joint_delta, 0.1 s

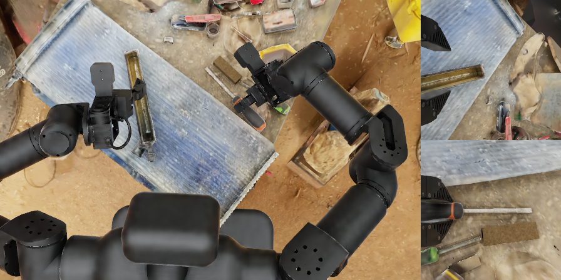R joints -66 -43 77 -86 -85 69 6, 433 -140 23, -7 34 -94, 66 -69 -29, 26. L joints -36 61 -49 -134 116 24 81, 438 176 161, 57 3 -82, 6 -100 0, 63. Camera 79 -70 1429, 17 1 -98, 5 -100 0

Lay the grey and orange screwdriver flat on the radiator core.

R477488482481463533478474 L500500500500500500500501
